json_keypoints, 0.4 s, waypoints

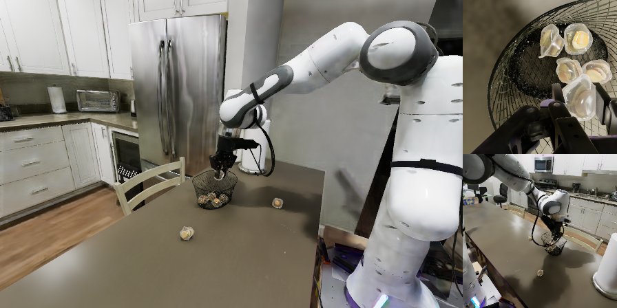R 579 -93 124, 9 13 -99, 34 93 15, 31. Camera 224 558 483, 40 -85 -33, -89 -45 7
{"arm": {"points": [567.4, -108.1, 242.6, 569.9, -116.6, 120.2, 587.3, -69.3, 127.9]}}

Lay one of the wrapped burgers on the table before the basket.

{"arm": {"points": [452.5, -104.6, 254.2, 454.6, -110.1, 131.7, 461.7, -60.6, 140.1]}}
